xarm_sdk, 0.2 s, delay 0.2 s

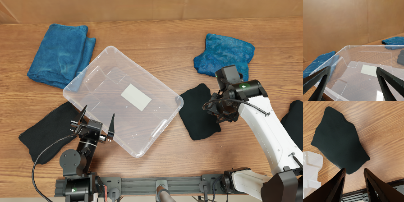R 249 -208 127, 7 0 -100, -42 -91 -3, 37. L 239 207 188, 96 -27 -5, -27 -94 -21, 92. Camera 30 35 898, 33 -1 -94, -3 -100 0
right.set_servo_cartesian([249.3, -208.4, 127.2, -178.2, -3.7, -25.0])
right.set_gripper_position(340)
left.set_servo_cartesian([238.8, 207.3, 187.9, -103.1, -77.8, -92.8])
left.set_gripper_position(850)

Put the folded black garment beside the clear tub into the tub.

right.set_servo_cartesian([262.0, -199.2, 131.7, -180.7, 0.8, -25.4])
right.set_gripper_position(320)
